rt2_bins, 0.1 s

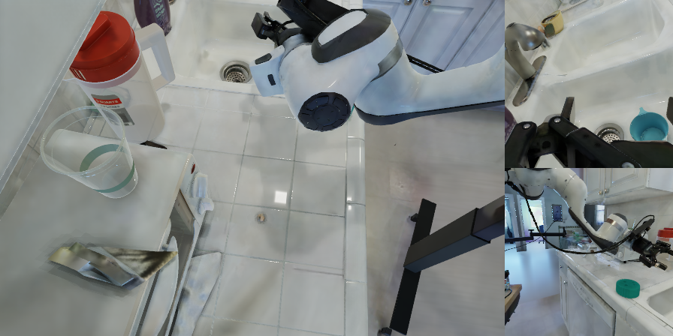R 787 6 351, 50 -80 -33, -84 -35 -42, 88. Camera 589 570 824, 20 -42 -89, -90 -43 0

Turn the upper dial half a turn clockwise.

0 128 140 130 107 147 145 1
